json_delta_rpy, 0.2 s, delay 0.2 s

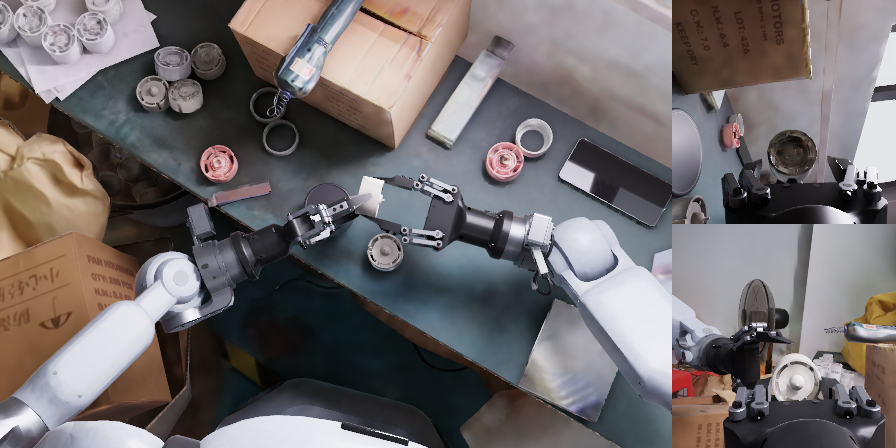R 418 57 165, 5 100 0, 99 -5 10, 52. L 410 64 168, 60 -79 8, -10 2 99, 74. Camera 110 34 1329, 22 5 -97, 24 -97 0

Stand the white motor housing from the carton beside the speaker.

{"right": {"position": {"x": 5.1, "y": -11.4, "z": -1.6}, "rotation": {"roll": -7.4, "pitch": -1.3, "yaw": 2.0}, "grip": 0.13}, "left": {"position": {"x": -2.3, "y": 39.9, "z": -7.2}, "rotation": {"roll": 7.1, "pitch": -1.6, "yaw": -1.0}, "grip": 0.85}}
